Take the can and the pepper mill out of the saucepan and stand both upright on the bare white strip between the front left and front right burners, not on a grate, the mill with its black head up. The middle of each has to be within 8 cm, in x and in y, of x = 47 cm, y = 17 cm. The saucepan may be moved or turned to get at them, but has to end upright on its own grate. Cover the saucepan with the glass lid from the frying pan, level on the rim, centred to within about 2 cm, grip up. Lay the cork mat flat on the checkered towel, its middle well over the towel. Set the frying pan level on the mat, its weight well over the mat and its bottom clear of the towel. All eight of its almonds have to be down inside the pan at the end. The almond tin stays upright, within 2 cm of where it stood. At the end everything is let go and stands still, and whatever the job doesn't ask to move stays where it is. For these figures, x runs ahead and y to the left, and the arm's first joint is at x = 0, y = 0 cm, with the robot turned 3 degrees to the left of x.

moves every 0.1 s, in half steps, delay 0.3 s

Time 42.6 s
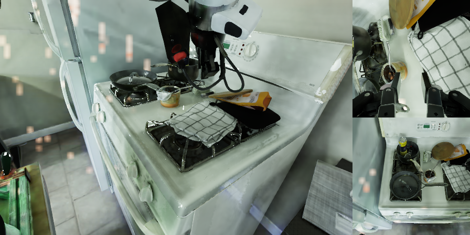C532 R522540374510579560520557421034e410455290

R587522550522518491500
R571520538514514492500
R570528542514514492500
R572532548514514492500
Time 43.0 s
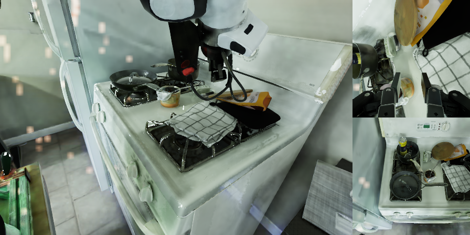C532 R531543379518573566515565425034e417457295

R576536553516516491500
R568544553514512492500
R558544550510510493500
R546540545507508494500
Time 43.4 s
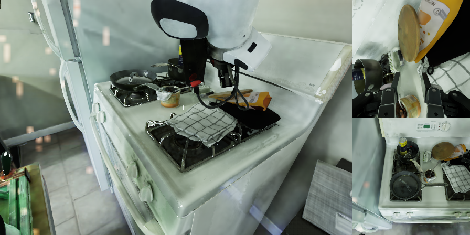C532 R540548385525566570511570430034e423459301

R540532536505506494500
R532522530505504494500
R526512524505504494500
R522510519503504495500
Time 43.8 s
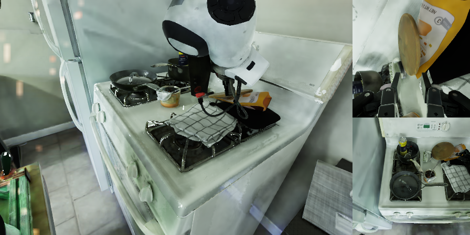C532 R546555391530562572508574433034e430463308

R520508517503502495500
R517510516
R517512516
R517514516503502495500
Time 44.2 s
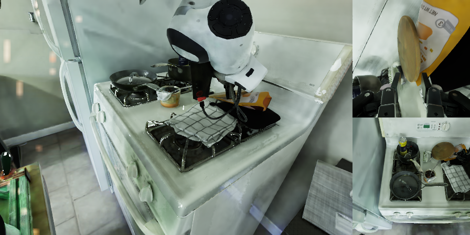C532 R549558394531561573508575434034e433466311

R515510515
R514506511
R512500507
R512498505
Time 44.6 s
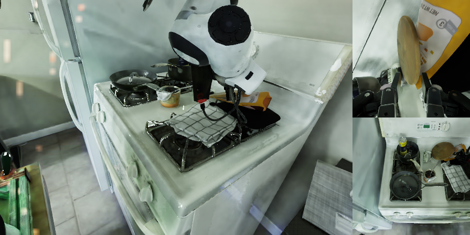C532 R550560395532560573508576435034e434467312

R510496505
R507498504
R505500503
hold
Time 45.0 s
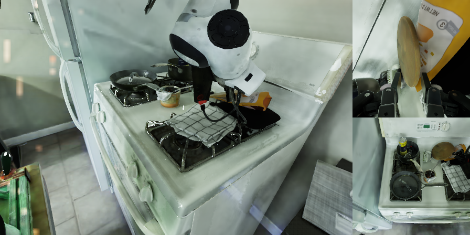C532 R550560396532559574508576435034e435467313

hold
hold
hold
hold
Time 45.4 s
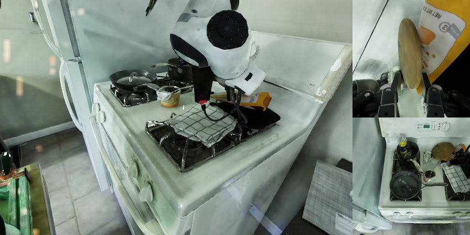C532 R551560397533559574509576435034e436468313

hold
R508514512
R516530527501502502500
R517540529
R516548527
R513540517
R512530511
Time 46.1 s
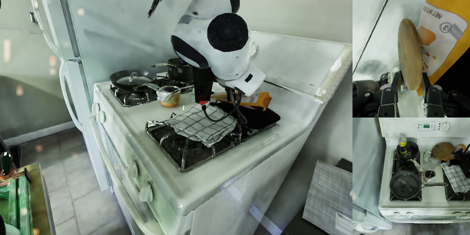C532 R552562398533559574508576436034e437469314

R508514506
R507504502
R506500507
R506498513
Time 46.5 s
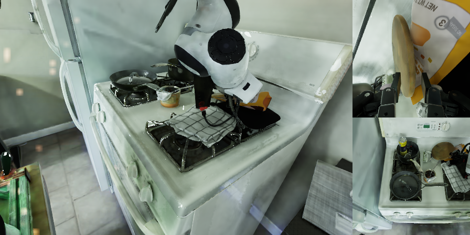C532 R553568401533559574507576435034e440472317

R507500517
R506504519
R506504513
R505504509
